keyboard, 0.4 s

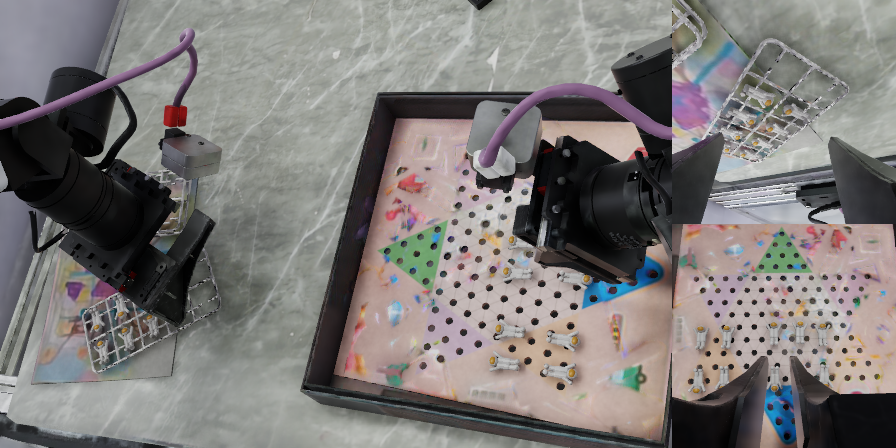R -96 639 304, -82 51 26, 28 -4 96, 19. L -484 671 341, -1 100 2, 79 2 -61, 87. Camera 718, -35 82 45, 92 39 0

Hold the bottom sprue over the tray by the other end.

R> r2 w1 x1 L> d5 f11 w1 i1 e22
